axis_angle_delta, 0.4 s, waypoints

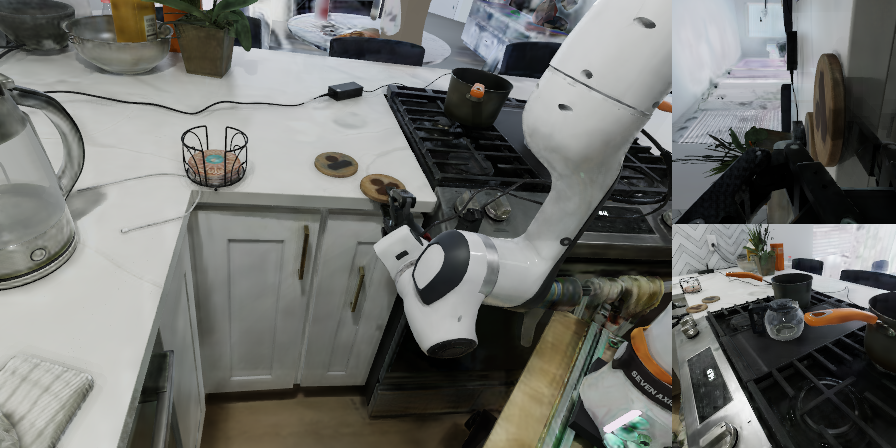R 518 30 12, 77 -64 0, 1 0 -100, 36. Camera 209 635 461, 45 -64 -62, -74 -66 14

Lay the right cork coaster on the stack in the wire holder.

position: 0.4 -0.3 -0.4; rotation: 0.36 0.29 -0.89 1.1; gripper: 3.5
